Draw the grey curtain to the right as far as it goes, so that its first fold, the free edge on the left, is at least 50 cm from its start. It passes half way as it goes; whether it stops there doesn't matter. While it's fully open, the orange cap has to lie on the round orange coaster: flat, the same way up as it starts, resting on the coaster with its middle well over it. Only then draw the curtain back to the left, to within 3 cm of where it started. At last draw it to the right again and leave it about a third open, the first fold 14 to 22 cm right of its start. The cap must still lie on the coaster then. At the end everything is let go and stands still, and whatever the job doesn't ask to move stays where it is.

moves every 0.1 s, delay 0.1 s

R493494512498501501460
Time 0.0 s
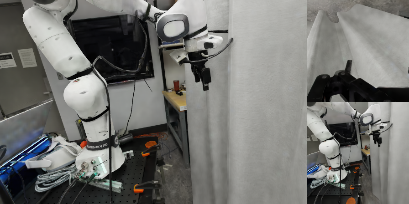C517 R547543414514596526491475596087e425443387

R486487523497503502460
R480481534495504503460
R482481527495504502460
R480477526495504502469
R479475525494505502478
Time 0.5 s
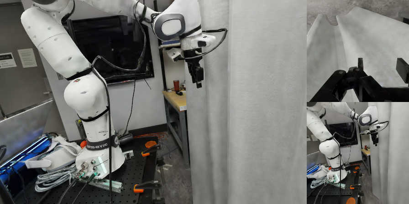C517 R544541423513596523494477597051e423443388

R476473529493506503488
R481478522494504502500
R481477524494504502500
R480477524494505503500
R478475529493506503500
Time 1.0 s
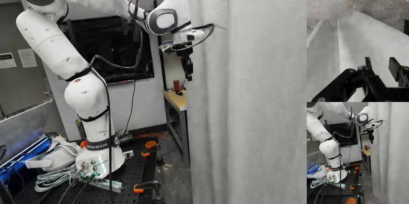C517 R537534434511598518499482598034e417444389

R483479522494505502500
R482478523494505502500
R481478524493505503500
R478475529493506503500
R484479522494505502500
